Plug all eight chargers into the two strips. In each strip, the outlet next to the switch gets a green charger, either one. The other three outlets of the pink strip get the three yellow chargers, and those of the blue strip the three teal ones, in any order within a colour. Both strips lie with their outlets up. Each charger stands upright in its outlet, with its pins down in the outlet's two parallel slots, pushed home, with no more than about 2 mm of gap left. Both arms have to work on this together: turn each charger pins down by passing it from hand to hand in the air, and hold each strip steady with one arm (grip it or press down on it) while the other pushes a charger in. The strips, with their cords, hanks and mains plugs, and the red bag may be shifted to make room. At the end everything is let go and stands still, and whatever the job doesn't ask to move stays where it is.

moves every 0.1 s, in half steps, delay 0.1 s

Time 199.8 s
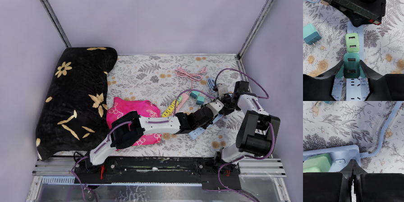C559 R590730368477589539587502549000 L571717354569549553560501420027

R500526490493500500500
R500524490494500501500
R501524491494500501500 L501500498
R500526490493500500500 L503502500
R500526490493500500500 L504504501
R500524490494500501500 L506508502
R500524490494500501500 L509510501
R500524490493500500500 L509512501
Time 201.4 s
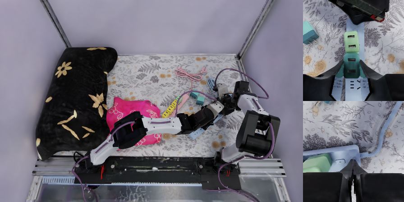C559 R590730368477589539587502549000 L572721355568551553560501420027

R500524490493500500500 L436634472484502540490
R500526490493500500500 L415670465481502552490
R500524490493500500500 L389706456475504568490
R500526490493500500500 L363740445470504581490
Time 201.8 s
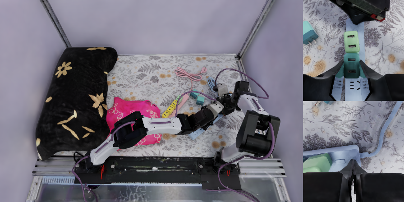C559 R590730368477589539587502549000 L572721355569550553560501420027

R500526490493500500500 L335770436465504595490
R500524490494500501500 L307798426460506609490
R501526491493500500500 L297798424458506612490
R501526491493500500500 L285808420457504617490
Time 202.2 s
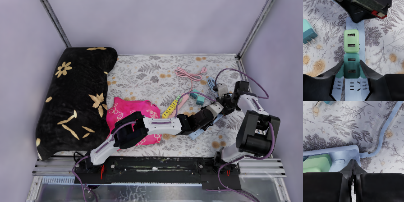C559 R590730368476589539587502549000 L572723355568551553560501420027

R501526491493500500500 L317768430463504601490
R501524491493500500500 L349730441468504585490
R501526491493500500500 L394666463479502558490
R501524491493500500500 L442602479487500532490
R501524491493500500500 L461570485492500521490
R501524491493500500500 L484534491496500509490
R501524491493500500500 L486534492496500509490
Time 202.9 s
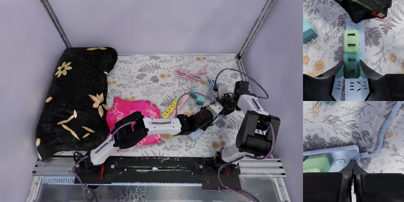C559 R590730368476589539587502549000 L572723355569550553560501420027

R501526491493500500500 L487530494497500508490
R501524491493500500500 L487530494497500508490
R501526491493500500500 L487532494497500508490
R501526491493500500500 L487532494497500508490
R501526491493500500500 L487532494497500508490
R501524491493500500500 L486532492497500508490
R501524491493500500500 L487532494497500508490
R501524491493500500500 L487532494497500508490
R501524491493500500500 L487532494497500508490
R501526491493500500500 L487532494497500508490
R501526491493500500500 L487530494497500508490
R501524491493500500500 L487530494497500508490
R501522491493500500500 L487528494497500508536
R501520491 L489524495498500506536
R500514493496500499500 L492516497498500506533
R501506496 L502490501500500500500
R498486499497500500500 L506456502502500494500
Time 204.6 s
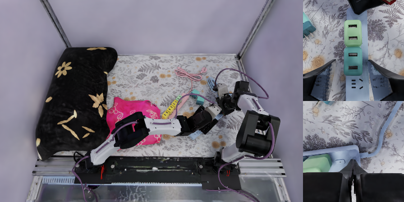C559 R590730368476589539587502549000 L569728354566554552560503420061

R497468500500502500500 L507432500502500490500
R484446513500516500500 L495408489502500490500
R471426528502530501500 L483384479502500490500
R448416561507556497540 L459362464502500490500
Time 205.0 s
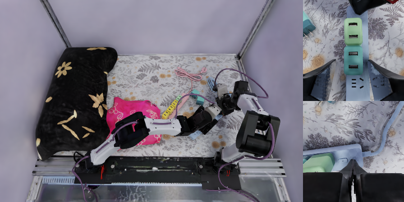C559 R587728367477590537589504546000 L568728354565556552560504420061

R434416581510580497540 L443342453504500488500
R423432590510600497540 L421344442503500485500
R426442599512614496521 L404356438503498485500
R447470593514608498517 L399388449504496488500
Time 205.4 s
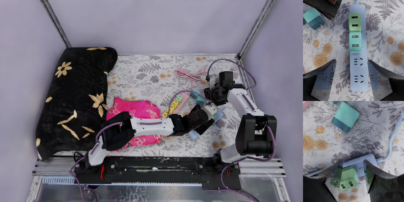C559 R572719377491590543598502517049 L557712346567555551559503419061

R465492581512598496508 L405408461504494488500
R493508556512574496500 L438430476504494488500
R507510546512552496500 L461446485502496490500
R512498538515532496500 L486454492502496490500
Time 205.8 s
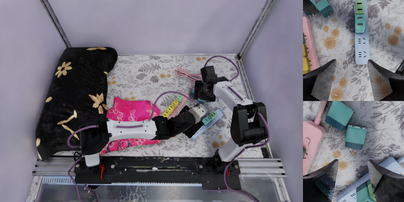C559 R566723384508590542598500482057 L545705341567554551559503419061

R513490534515520496500 L493458495501496491500
R510488527512512496500 L496456495502496490500
R510490521510508497500 L498454496502496490500
R509490519508506496500 L500452497502496487500
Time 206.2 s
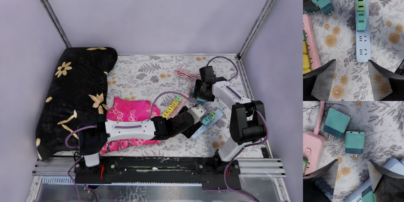C559 R566722386510589545597501476057 L544706341566555551559504420061

R509492516508506496500 L500452497502496487500
R509492516505506496500 L500454497502498487500
R506494512504504498500 L500464497501498491500
R504494508 L501482498
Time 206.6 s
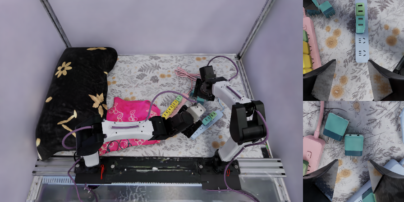C559 R567722387513588546597500474057 L544700341568551553560501420061

R501494508
R500492507 L503506502
R500492507 L503506502
R500492507 L503506502
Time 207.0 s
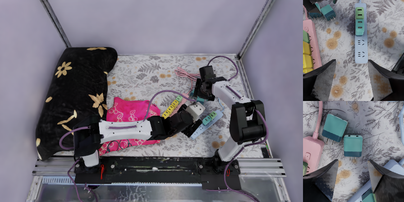C559 R567722388513588546596500474057 L544699341568550553561501421061

R499496504 L503506502
L503506502
L503506502
L503504502
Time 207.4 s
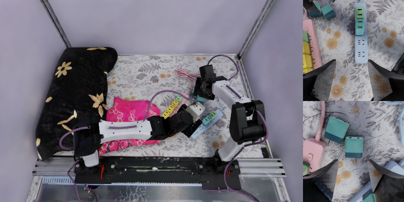C559 R567721388513587547596500474057 L544699341568551553561501421061

L504504501
L504504501
hold
hold
hold
